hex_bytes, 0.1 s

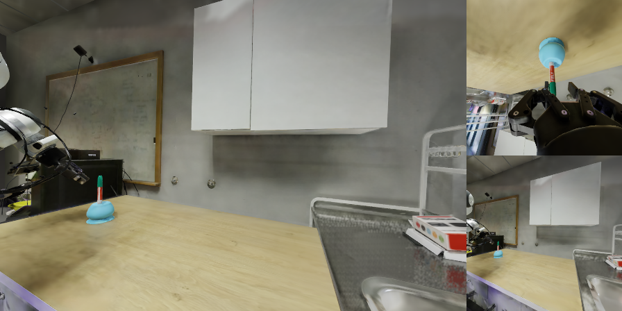R -654 138 721, 61 70 37, -50 -2 86, 51. Camera 325, 0 1 100, 100 -3 0

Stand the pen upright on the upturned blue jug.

8008008008008008006D4
